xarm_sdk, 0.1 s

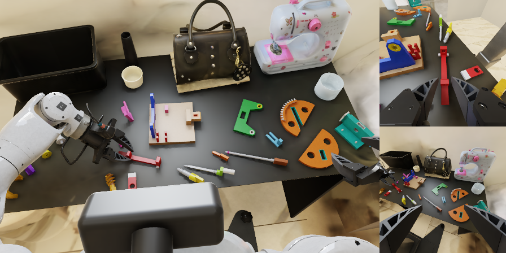R 254 -409 276, 75 31 -59, 37 -93 -2, 89. L 403 137 33, -21 -67 -72, -96 29 1, 38. Camera 0 -27 856, 51 -4 -86, -7 -100 0
right.set_servo_cartesian([253.9, -408.8, 276.0, -178.4, -53.8, 20.6])
right.set_gripper_position(846)
left.set_servo_cartesian([402.6, 136.8, 32.8, 179.6, -44.3, -106.4])
left.set_gripper_position(360)

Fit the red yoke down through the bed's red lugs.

left.set_servo_cartesian([403.8, 139.1, 34.1, 179.6, -43.8, -106.5])
left.set_gripper_position(0)
